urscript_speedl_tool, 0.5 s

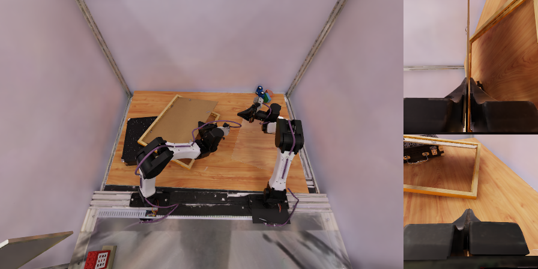R 214 850 649, -94 0 34, 34 2 94, 0. L -19 801 549, -9 22 97, 24 95 -19, 4. Camera 959, -2 86 51, 100 2 0

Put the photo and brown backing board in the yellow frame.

speedl(in_tool([0.000, 0.000, 0.000, 0.00, 0.00, 0.00]), a=5) # right
rq_move(255) # right
speedl(in_tool([0.000, 0.024, 0.001, 0.04, 0.00, 0.06]), a=5) # left
rq_move(255) # left
